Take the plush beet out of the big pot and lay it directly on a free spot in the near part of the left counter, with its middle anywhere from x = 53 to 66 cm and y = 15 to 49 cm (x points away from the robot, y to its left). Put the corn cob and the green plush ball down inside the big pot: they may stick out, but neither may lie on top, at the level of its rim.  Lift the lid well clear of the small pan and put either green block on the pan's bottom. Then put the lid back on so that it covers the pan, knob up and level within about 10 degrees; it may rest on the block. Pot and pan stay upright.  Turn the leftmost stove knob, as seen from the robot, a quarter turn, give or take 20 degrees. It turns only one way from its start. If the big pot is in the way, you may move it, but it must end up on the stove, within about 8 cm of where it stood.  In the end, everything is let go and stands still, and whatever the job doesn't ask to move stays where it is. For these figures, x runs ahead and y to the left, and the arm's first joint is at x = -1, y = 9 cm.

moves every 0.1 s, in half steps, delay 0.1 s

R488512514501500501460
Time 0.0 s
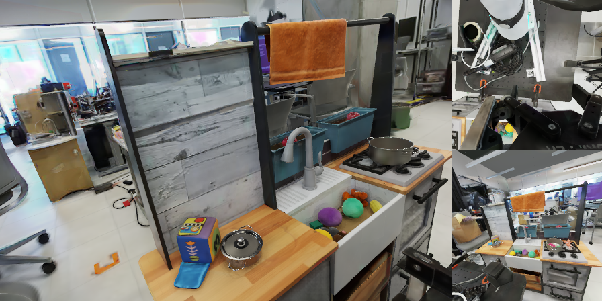C519 R570490281521596480420505440089e644401218

R477522526501500501460
R452546554504502504460
R434568579504504504463
R416588603507504505472
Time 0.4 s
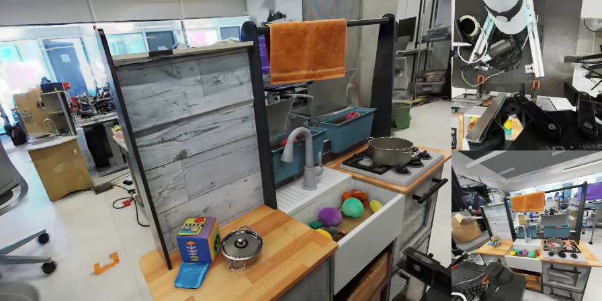C519 R566493285519597482420504440063e641400221

R403600620506504503482
R392604628506506503491
R386606630506506503500
R382608631506506503500
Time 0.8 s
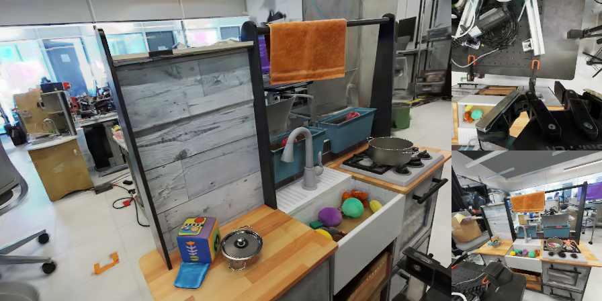C519 R554507300514598486419503442039e628394237

R379608631507506505500
R376610631505508506500
R376610631507508507500
R376610634507508507500
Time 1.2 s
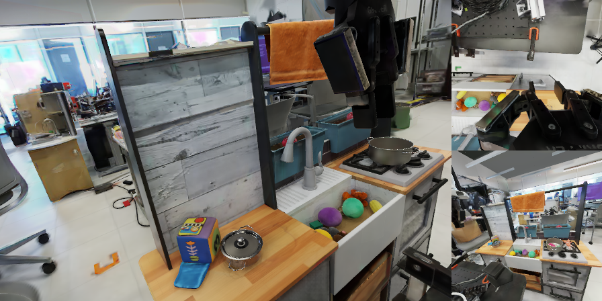C519 R538522318510599490418503443039e611395260

R376610634507508507500
R377612635507508507500
R378612640507508507500
R383610636508508506500
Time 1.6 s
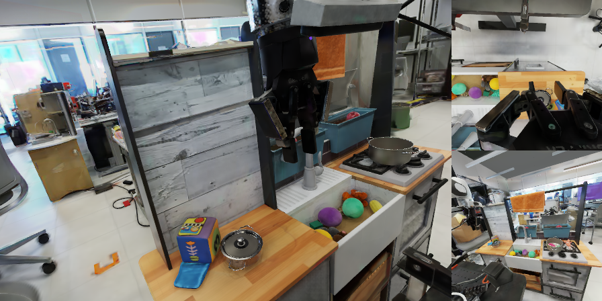C519 R522537336506600494416501445039e598405281

R383608630510506508500
R395594614508506506500
R406582599510506505500
R427562580508504503500
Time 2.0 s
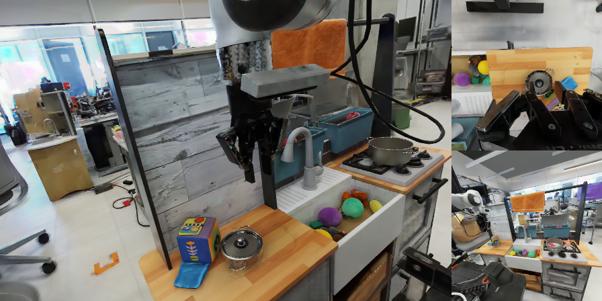C519 R508552352501600496415499447039e587419296

R440544565507504502500
R460526545506504500500
R476512530506502500500
R488504519
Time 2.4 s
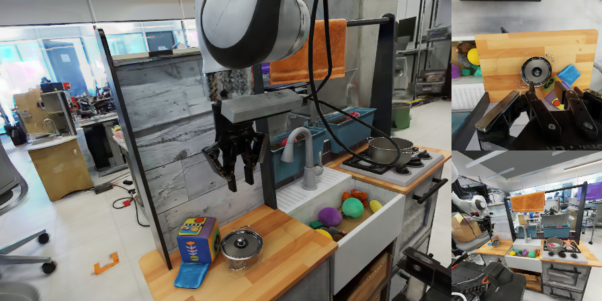C519 R500559360499600498414498448039e582429301

R496498514
R497498511
R498498510
R498500507
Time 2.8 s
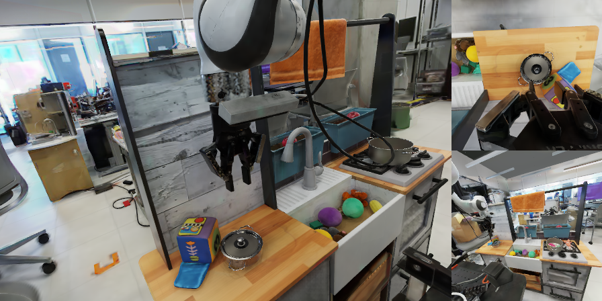C519 R500559361499600499414498448039e581430302

R501500504
hold
hold
hold
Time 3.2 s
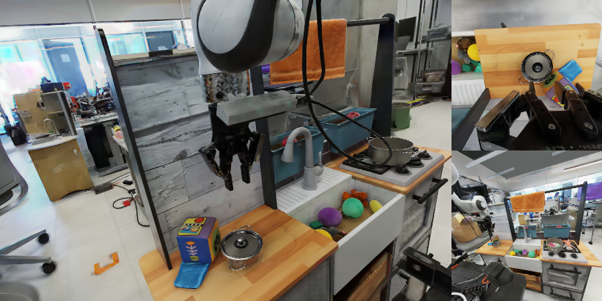C519 R499559362499600500414500449039e580430302

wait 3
R497522500
R493544501
R486592505
R477630510
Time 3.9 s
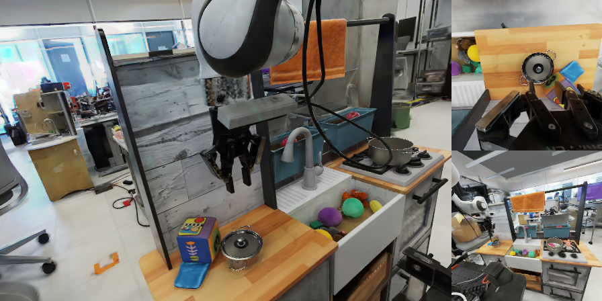C519 R500562362500600500414500449039e579433302

R472650514
R471656516
R477632516
R479604516
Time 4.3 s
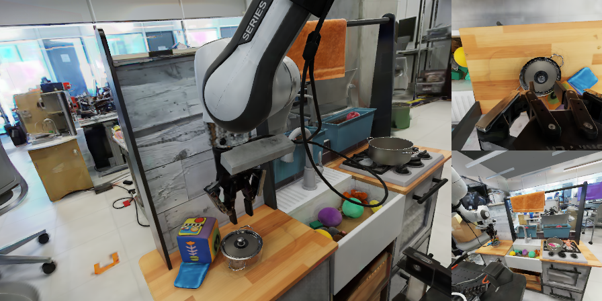C519 R499582362502600498414501449039e574445306

R482574516
R482554516
R485530513
R485516511
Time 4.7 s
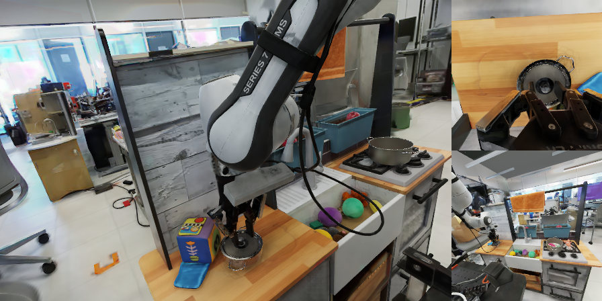C519 R498594362502600498414501449039e571455308

R488506508
R491500508
R493500507
R494500505
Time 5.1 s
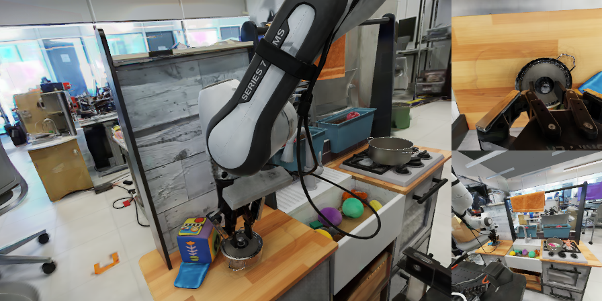C519 R497596363501600499414500449039e571457308

R496502504
hold
hold
hold
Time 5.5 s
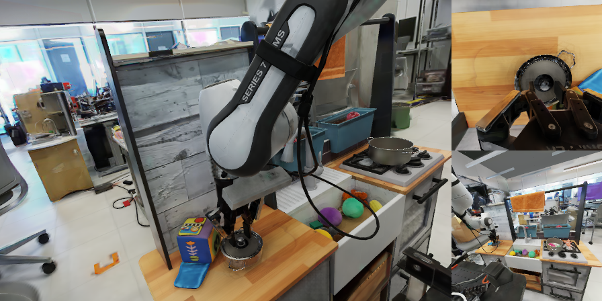C519 R496596364500600500414500449039e571458308

hold
hold
hold
R501498499499500499460
R501498499499500499460
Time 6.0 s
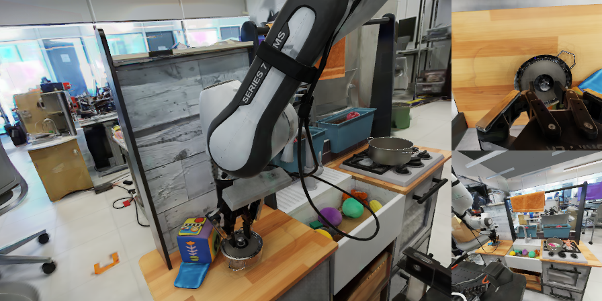C519 R496596364500600500414500449038e571458308

R501498499499500499463
R501498499499500499472
R501498499499500499482
R501498499499500499484
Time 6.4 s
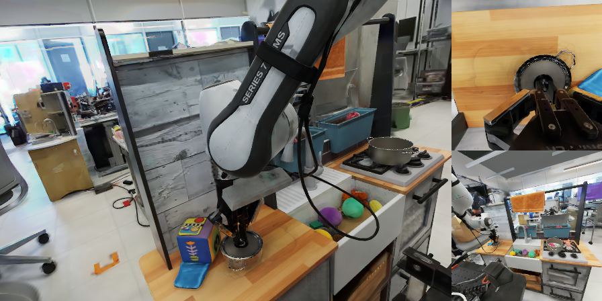C519 R496596364500600500414500449016e571458308

R501498499499500499484
R501498499499500499484
hold
hold
hold
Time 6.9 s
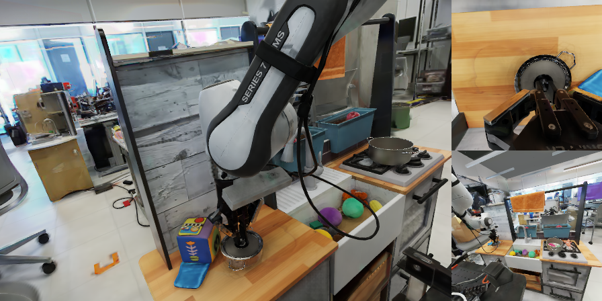C519 R496596364500600500414500449016e571458308

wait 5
R499480499
R499462499
R507426499
R516394497
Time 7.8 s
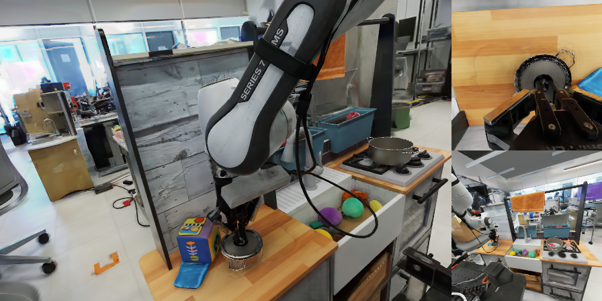C519 R496594364500600500414500449016e571456308

R554394491
R593404483
R638438480
R667468479
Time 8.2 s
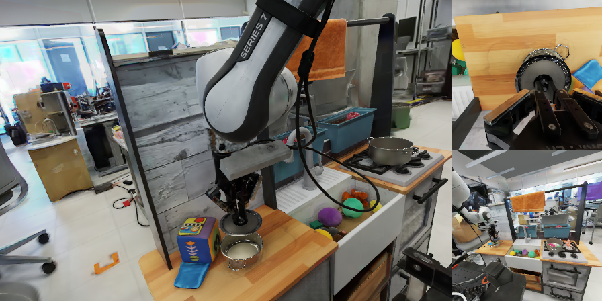C519 R500581366501600501414501449016e574447307

R655508478
R634538476
R586570473
R547590474501496504490
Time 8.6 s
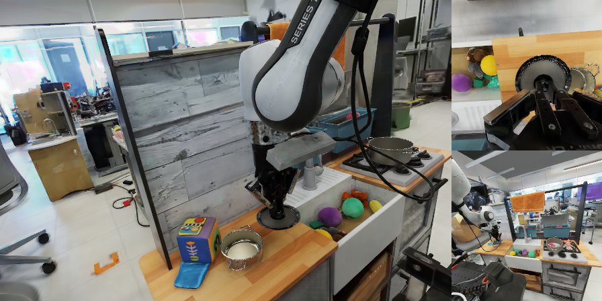C519 R521584367502600499413502451016e582439309

R515592481503496506490
R501592489503496506490
R494576497504496504490
R491560505504496504490
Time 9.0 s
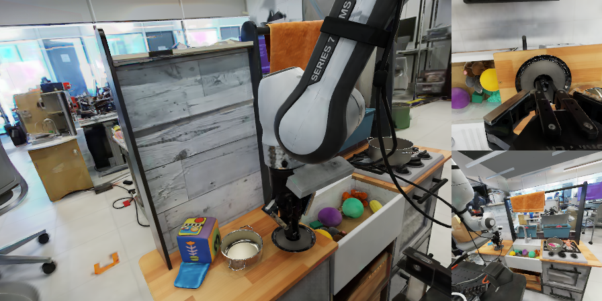C519 R526596363502600498413501451016e581444311

R488540511504496504490
R488526511504496504490
R488516511506494503490
R490510509506494503490
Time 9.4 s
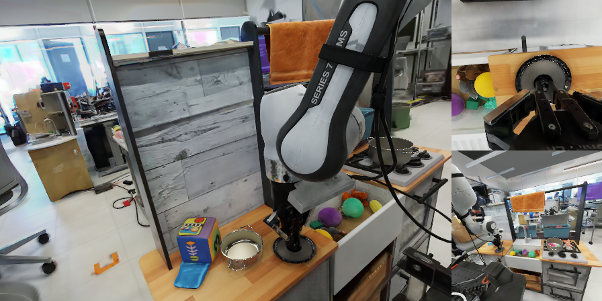C519 R526602363502600498413500451016e580449313

R490506507506494503490
R491506505504496504490
R494506505504496504490
R496506504
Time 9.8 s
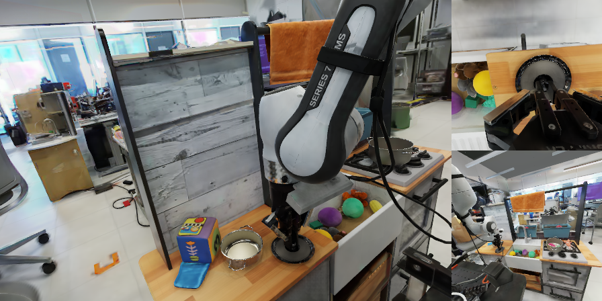C519 R525602363501600499413500451016e579450313

R499504501
hold
hold
hold
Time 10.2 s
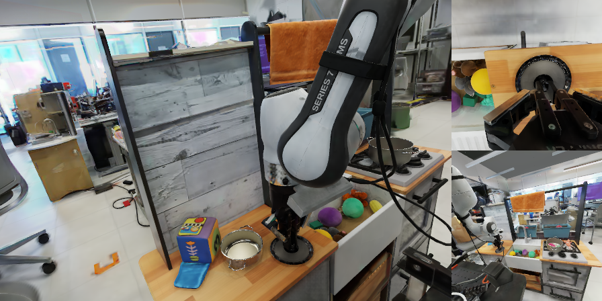C519 R525603364500600500414500449016e579450313

hold
R503498500499500499524
R503498500499500499524
R503498500499500499524
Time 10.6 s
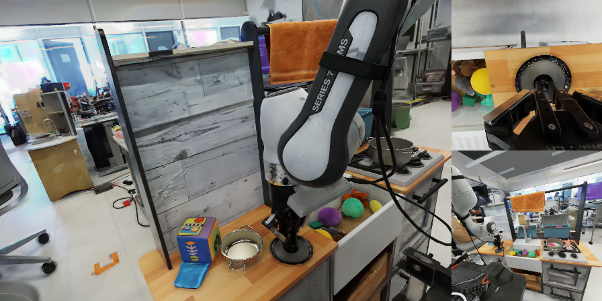C519 R524603364500600500414500449020e579450313

R503498500499500499516
R503498500499500499507
hold
hold
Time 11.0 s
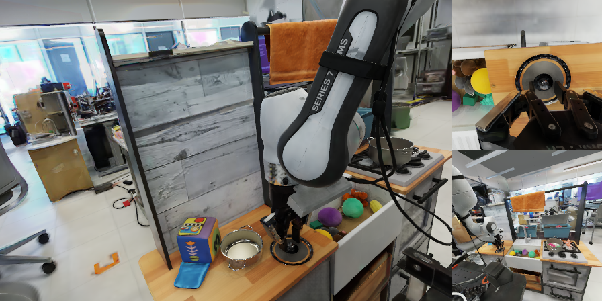C519 R525603364500600500414500449039e579450313

hold
hold
hold
hold
hold
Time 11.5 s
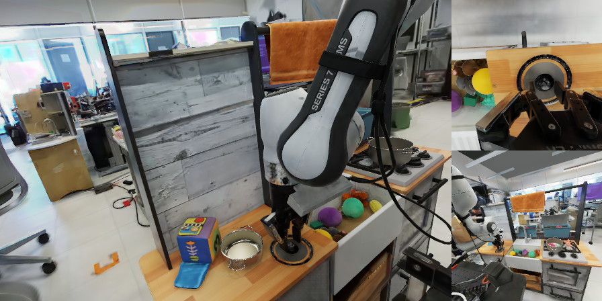C519 R525603364501600500414500449039e580450313

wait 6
R499482499
R499464499
R510438508501502501500
R522418515503504503500
R559422538505512506500
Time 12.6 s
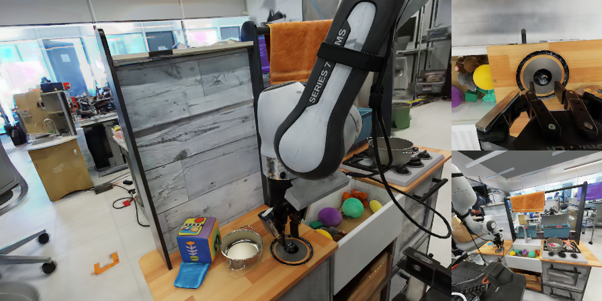C519 R524599366500600501414500449039e581448313

R589434557508518509500
R616448578512522513500
R630458593516526515500
R629466591518526516500
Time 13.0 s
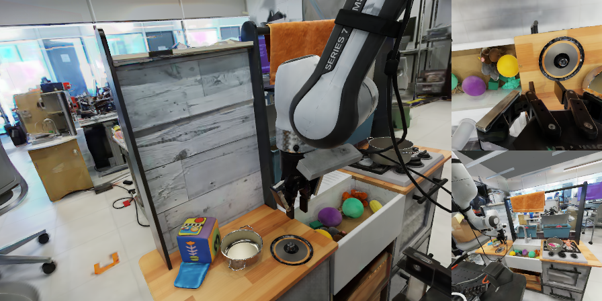C519 R535590377497600506410500456039e588441314

R617466585518526516500
R596470570515522513500
R578472559514520512500
R555476542511514509500
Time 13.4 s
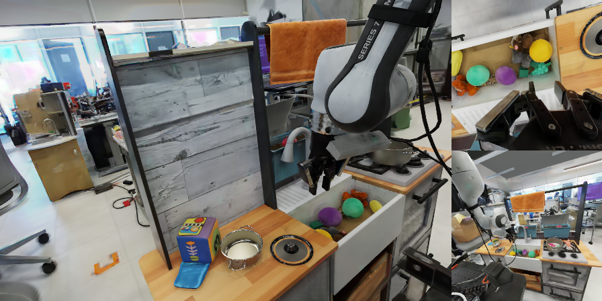C519 R553586392492599514406497467039e598438317

R540480529508512509500
R522486512507508507500
R510490502505506506500
R503492494504504504500
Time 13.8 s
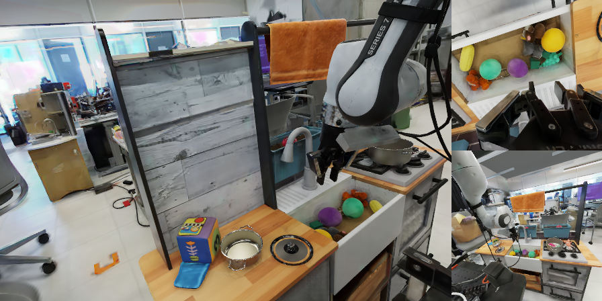C519 R559584398490598518404496471039e602438319

R500494492
R500494492
R500492492
R500494492
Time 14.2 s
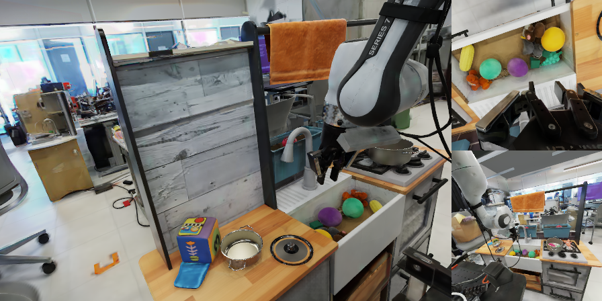C519 R559584398489598519404495472039e602437319

R500494494
R500496497
hold
hold
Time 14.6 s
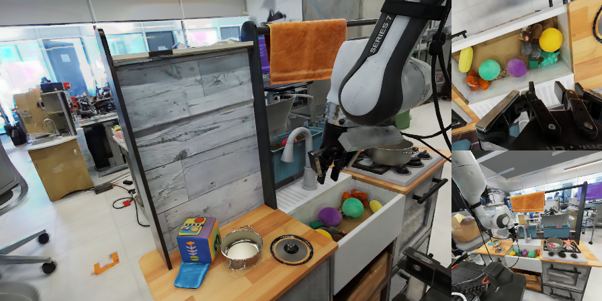C519 R559583396488597519404494473039e602436318

R503502503
R503502503
hold
hold
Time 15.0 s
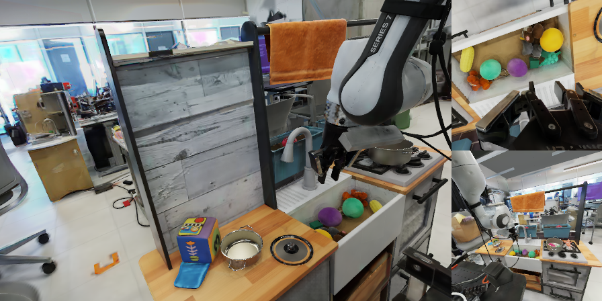C519 R559583396489597519404494473039e602436318

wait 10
R494522503503500497500
R488544505505500493500
R477586507511502488500
R467622511515504484500
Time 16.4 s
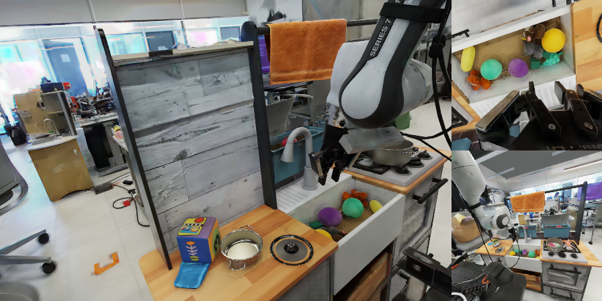C519 R560584396491597520404497472039e599438317

R464640519513506485500
R466646528513506488500
R475638541510506493500
R487630552509506498500
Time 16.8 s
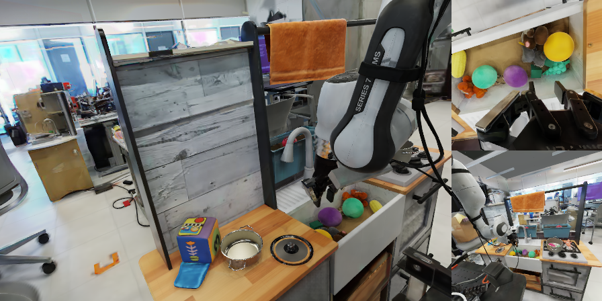C519 R555601396498597525404506472039e586451317

R496612552506506500500
R498598548504506502500
R497584541503506503500
R495576534501506504500
